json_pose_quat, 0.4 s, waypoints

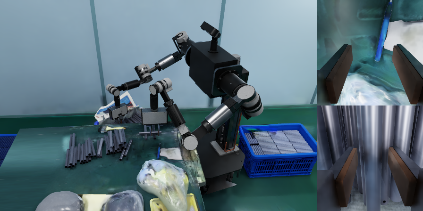R 605 -290 291, -1 0 -100, 95 30 -1, 27. L 516 320 646, 0 0 -100, -97 25 0, 36. Camera 905 1476 1674, -28 -78 -56, -94 34 0
{"right": {"position": [0.605, -0.290, 0.291], "rotation": [0.002, -0.591, -0.807, 0.001], "gripper": 0.027}, "left": {"position": [0.516, 0.320, 0.646], "rotation": [0.000, 0.611, -0.792, -0.001], "gripper": 0.036}}

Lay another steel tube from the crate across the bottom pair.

{"right": {"rotation": [0.002, -0.590, -0.807, 0.002], "gripper": 0.018}, "left": {"gripper": 0.037}}
